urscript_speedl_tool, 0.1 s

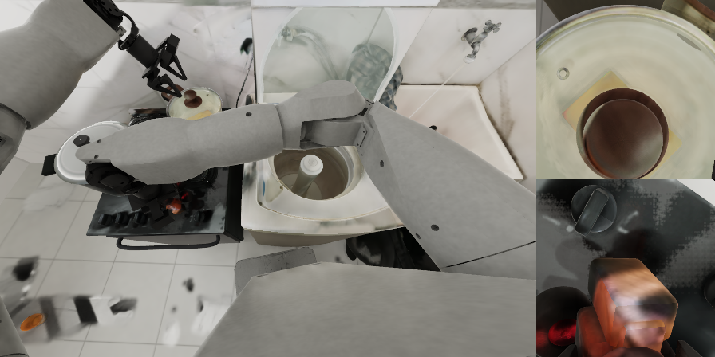R -287 486 153, 1 100 0, -84 1 -55, 45. L -288 391 519, 50 87 -1, 0 -2 -100, 84. Base. Head -12 66. Camera 555, 1 91 42, 100 -1 0

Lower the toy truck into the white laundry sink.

speedl(in_tool([0.019, -0.037, -0.150, -0.09, 0.02, 0.01]), a=5) # right
rq_move(153) # right
speedl(in_tool([0.004, -0.020, -0.138, 0.11, -0.01, 0.00]), a=5) # left
rq_move(13) # left
set_base([0.000, 0.000, 0.00])
set_head([0.00, 0.00])
